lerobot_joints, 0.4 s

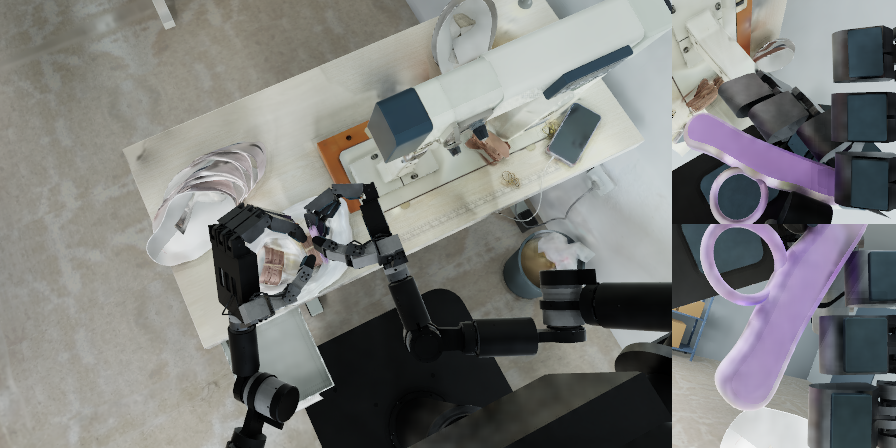R joints 120 -103 -139 -50 83 -71 -4, 405 98 320, 11 99 -9, -92 14 37, 8, tips -111 -72 125, -101 -101 119, -67 -105 113, -41 -118 109. L joints -73 -65 -74 117 142 -34 -19, 387 115 334, -5 -93 -37, 99 -8 7, 30, tips -109 69 129, -100 102 125, -77 121 126, -54 139 120. Camera 164 165 1211, 26 -12 -96, -43 -90 0
{"right_j1.pos": 120.0, "right_j2.pos": -103.4, "right_j3.pos": -139.4, "right_j4.pos": -50.0, "right_j5.pos": 83.1, "right_j6.pos": -70.9, "right_j7.pos": -3.5, "right_grip.pos": 7, "right_thumb_x.pos": -111.2, "right_thumb_y.pos": -71.8, "right_thumb_z.pos": 125.3, "right_index_x.pos": -101.3, "right_index_y.pos": -100.8, "right_index_z.pos": 119.5, "right_middle_x.pos": -67.2, "right_middle_y.pos": -105.2, "right_middle_z.pos": 112.7, "right_ring_x.pos": -40.7, "right_ring_y.pos": -118.1, "right_ring_z.pos": 109.0, "left_j1.pos": -72.7, "left_j2.pos": -65.4, "left_j3.pos": -73.9, "left_j4.pos": 117.3, "left_j5.pos": 141.7, "left_j6.pos": -34.2, "left_j7.pos": -19.0, "left_grip.pos": 26, "left_thumb_x.pos": -109.4, "left_thumb_y.pos": 68.7, "left_thumb_z.pos": 128.5, "left_index_x.pos": -100.1, "left_index_y.pos": 101.6, "left_index_z.pos": 124.7, "left_middle_x.pos": -77.4, "left_middle_y.pos": 121.5, "left_middle_z.pos": 125.6, "left_ring_x.pos": -53.7, "left_ring_y.pos": 139.2, "left_ring_z.pos": 120.1}

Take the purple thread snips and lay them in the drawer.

{"right_j1.pos": 119.9, "right_j2.pos": -103.5, "right_j3.pos": -139.5, "right_j4.pos": -50.1, "right_j5.pos": 83.1, "right_j6.pos": -70.8, "right_j7.pos": -3.5, "right_grip.pos": 6, "right_thumb_x.pos": -111.3, "right_thumb_y.pos": -72.3, "right_thumb_z.pos": 124.7, "right_index_x.pos": -101.3, "right_index_y.pos": -100.8, "right_index_z.pos": 119.6, "right_middle_x.pos": -67.5, "right_middle_y.pos": -105.4, "right_middle_z.pos": 112.1, "right_ring_x.pos": -40.7, "right_ring_y.pos": -118.1, "right_ring_z.pos": 109.1, "left_j1.pos": -68.8, "left_j2.pos": -71.3, "left_j3.pos": -74.0, "left_j4.pos": 115.5, "left_j5.pos": 140.3, "left_j6.pos": -37.9, "left_j7.pos": -17.4, "left_grip.pos": 26, "left_thumb_x.pos": -109.3, "left_thumb_y.pos": 68.8, "left_thumb_z.pos": 128.4, "left_index_x.pos": -100.0, "left_index_y.pos": 101.5, "left_index_z.pos": 124.6, "left_middle_x.pos": -77.5, "left_middle_y.pos": 121.7, "left_middle_z.pos": 125.5, "left_ring_x.pos": -54.0, "left_ring_y.pos": 139.6, "left_ring_z.pos": 120.2}
